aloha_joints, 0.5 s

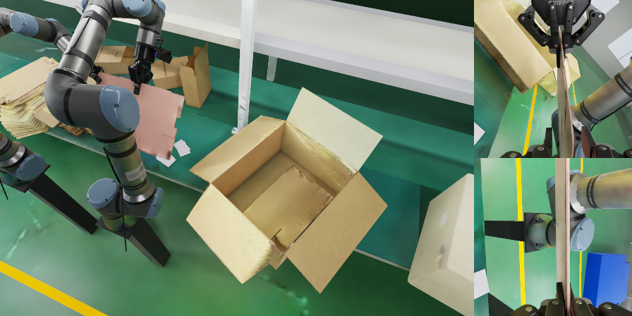R joints -74 -100 -70 -147 101 100, 347 -264 406, -74 -1 -67, -67 -2 74, 4. L joints -91 -86 -98 -129 26 85, 344 -103 407, -33 -89 -32, -67 -1 74, 32. Camera -237 -911 1115, 52 22 -83, 38 -92 0
[-1.594, -1.509, -1.718, -2.251, 0.462, 1.490, 0.37, -1.290, -1.749, -1.216, -2.565, 1.769, 1.742, 0.05]

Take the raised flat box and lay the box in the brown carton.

[-1.594, -1.509, -1.717, -2.253, 0.462, 1.490, 0.86, -1.290, -1.749, -1.216, -2.565, 1.769, 1.742, 0.00]
